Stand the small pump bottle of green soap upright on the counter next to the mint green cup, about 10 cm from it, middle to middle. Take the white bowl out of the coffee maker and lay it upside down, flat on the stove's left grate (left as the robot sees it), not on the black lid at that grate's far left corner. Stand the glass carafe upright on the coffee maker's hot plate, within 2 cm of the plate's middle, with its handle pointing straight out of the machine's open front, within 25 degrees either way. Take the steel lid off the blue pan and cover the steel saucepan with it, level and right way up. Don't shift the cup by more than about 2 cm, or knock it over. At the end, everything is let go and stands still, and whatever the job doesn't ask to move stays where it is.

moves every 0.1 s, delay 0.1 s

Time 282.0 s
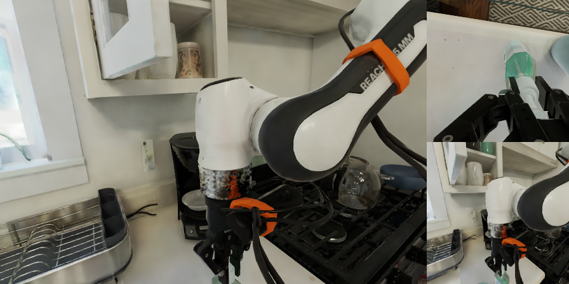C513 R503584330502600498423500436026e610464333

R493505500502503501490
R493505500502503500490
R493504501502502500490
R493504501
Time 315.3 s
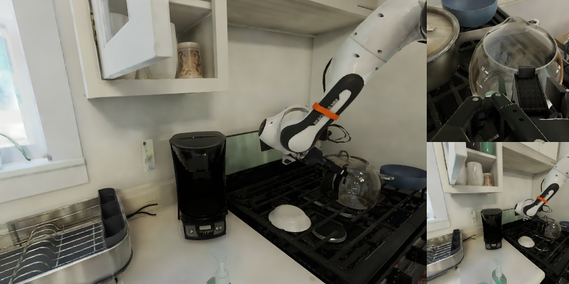C513 R617576431586551502502500400048e621467360

R507498502501495502460
R507499502500495502464
R507499500500496501472
R505499500500497501472
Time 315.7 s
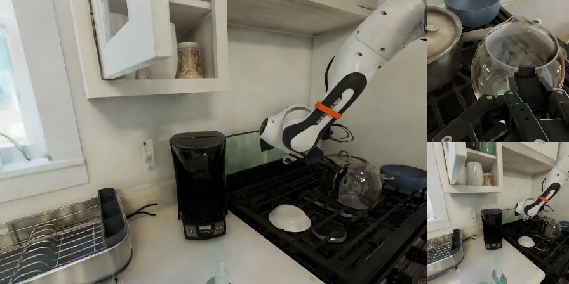C513 R618575432585552504504501400028e622466359

R503500500499498500472
hold
hold
hold
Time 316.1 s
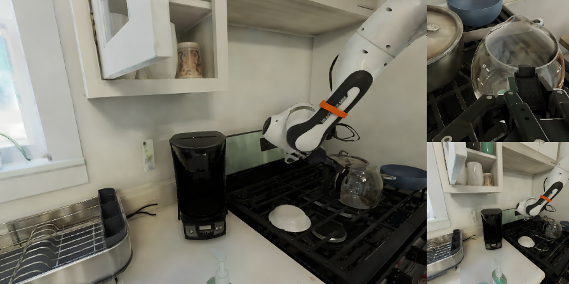C513 R619575432585553506506501400028e623465357

hold
R493486500
R486472499
R480459498
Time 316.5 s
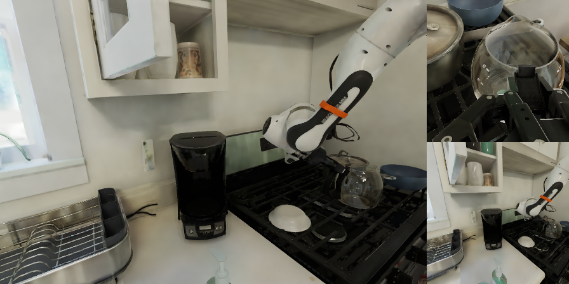C513 R619575432585553506507501400028e623465357

R476447497
R481454494
R487468493
R493481492499503499490
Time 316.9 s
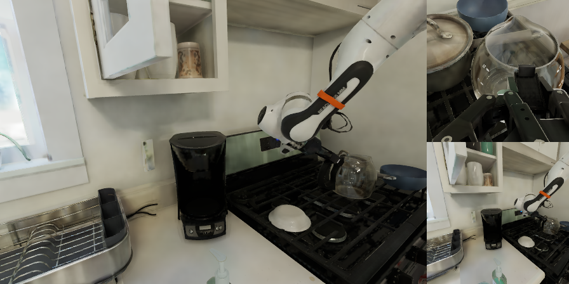C513 R614565433584553509509502400028e624463354

R496489492498504499490
R497491492498504498490
R497491492498504498490
R497492494499503499490
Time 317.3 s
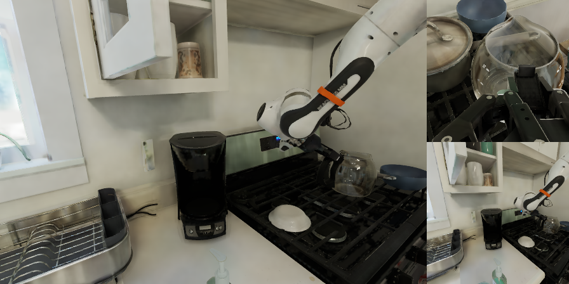C513 R613563432585553508508502400028e624463353

R497494497
R498497499
hold
hold
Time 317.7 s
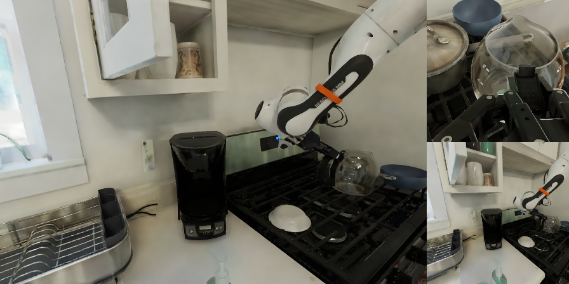C513 R612561431585552506507501400028e624463353

R501502501
R501502501
R500502501
hold
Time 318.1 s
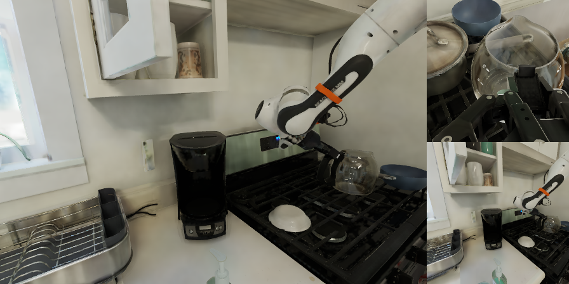C513 R613561431585552505506501400028e624463354

hold
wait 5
R487498493500493500490
R474497486500485499490
R474496485501485499490
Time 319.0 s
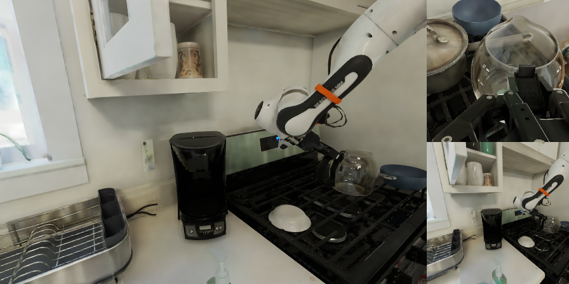C513 R611562430585553507508500400028e624463353

R470494481502480499490
R471492479502478499490
R480491484502481500490
R478490482502479500490
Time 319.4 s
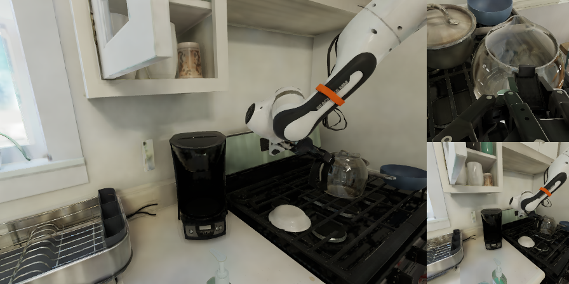C513 R599562425583552520523499403028e622462350

R476490482502477501490
R481491485502480501490
R477491482502478501490
R474491481502477500490
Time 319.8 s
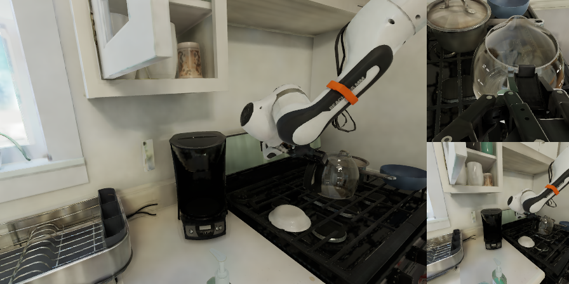C513 R591560419579552534540499408028e623460345

R479492485502480500490
R476492483502478501490
R472493482502477501490
R478493486501480501490
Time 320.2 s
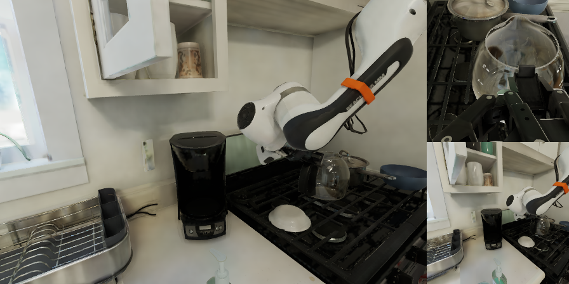C513 R581559413571552548556499417028e624459340

R475493483501478501490
R471493483501477501490
R476494486502479501490
R473494483502478500490
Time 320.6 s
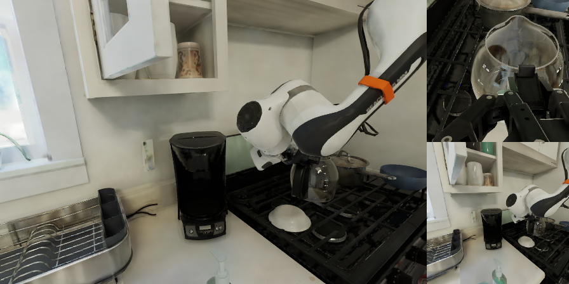C513 R572558408561552560570499429028e625457337

R469495482502477500490
R473496485502480501490
R470496484501479501490
R467497483501477501490
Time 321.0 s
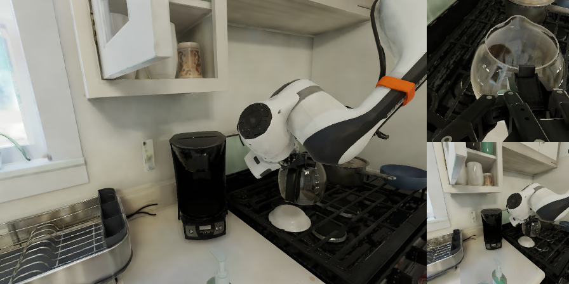C513 R562558403549552570582499443028e625457334

R472496486501479501490
R469497484502479501490
R467498483502478500490
R469498484501479500490
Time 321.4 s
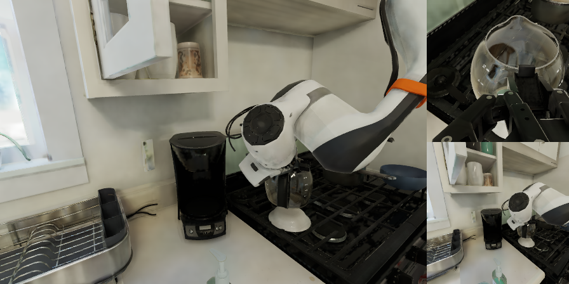C513 R551559398536552578591500458028e625457332

R466500483501478501490
R463502482501478501490
R466502484501479501490
R464503482501479500490
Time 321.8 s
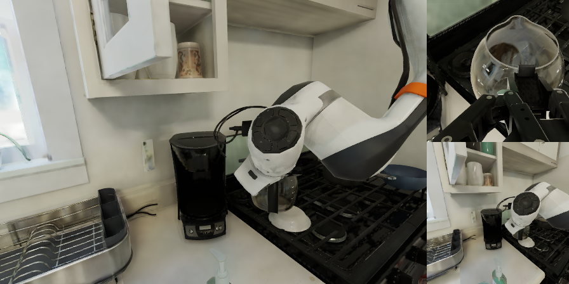C513 R540559393520552583597500476028e625457331

R461505482501479500490
R460507481501480500490
R457509481500480500490
R453509482500481500490
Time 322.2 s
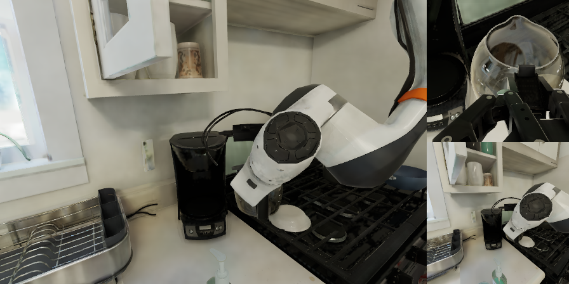C513 R529560388505551586600501494028e624457330

R449509482500481500490
R460506487500486500490
R459508487500487500490
R456508486500487500490
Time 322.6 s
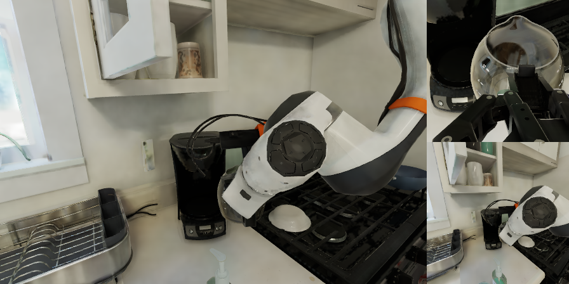C513 R518562384493551586600500508028e620459332

R452509485500486500490
R459508486499488500490
R463508487499489500490
R467507489500490500490
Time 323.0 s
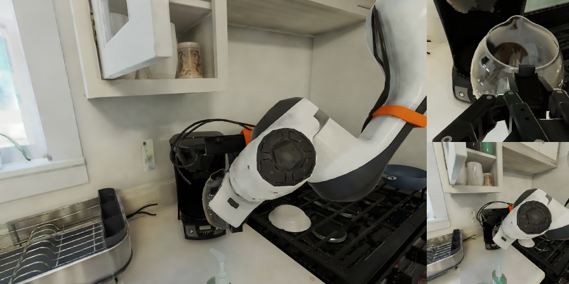C513 R508564381485551585599500517028e615462333

R469506489500491501490
R472505489500492501490
R475505490500492500490
R478504490500493500490
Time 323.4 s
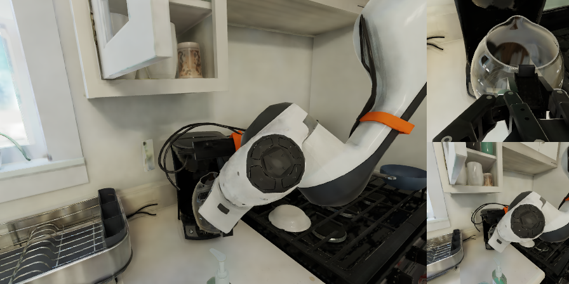C513 R501566380481551584598500522028e611464335

R481503491500493500490
R482503491499493501490
R482502490499493501490
R483502490500493501490
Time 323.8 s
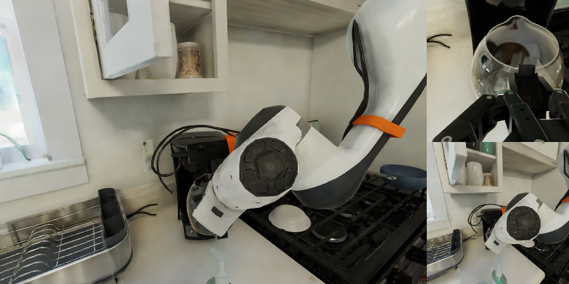C513 R497567379479551583597500524028e609465335

R486502491500494500490
R488502492500495500490
R490502492500495500490
R492501492500495500490
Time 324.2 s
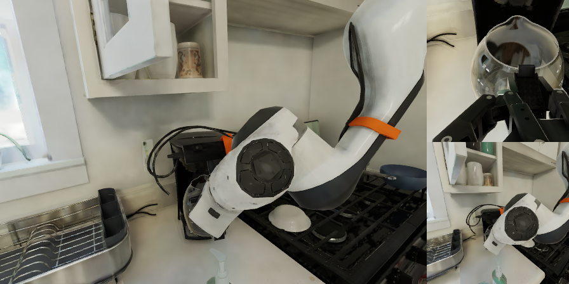C513 R495567379478551583597500526028e608466335

R493501492500495501490
R493500492500495501490
R495500494500496501490
R498501496
